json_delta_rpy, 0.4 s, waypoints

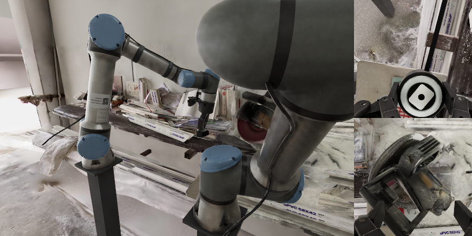R 377 -374 431, 49 0 -87, -2 -100 -2, 88. L 354 -74 135, -4 15 -99, 98 22 0, 58. Camera -496 -484 501, 80 53 -29, 55 -84 0

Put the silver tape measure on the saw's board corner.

{"left": {"position": {"x": -88.2, "y": -91.8, "z": -104.0}, "rotation": {"roll": 0.6, "pitch": -0.1, "yaw": 0.7}, "grip": 0.21}}
